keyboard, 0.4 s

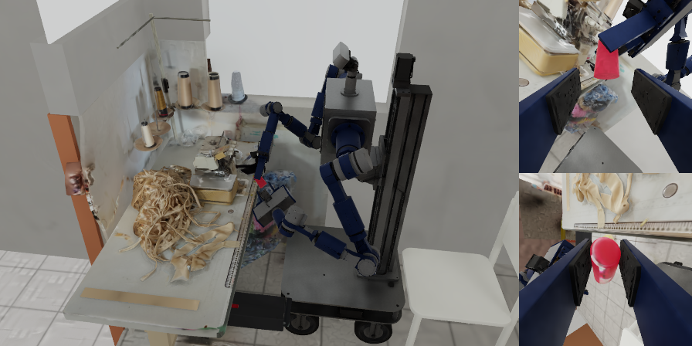R -7 1055 1513, -25 67 -70, 1 72 69, 25. L 23 1070 1446, -22 15 96, 78 -57 27, 50. Camera 1232, 0 56 83, 100 0 0

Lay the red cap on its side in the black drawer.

R> x25 L> a4 f4 w20 x1
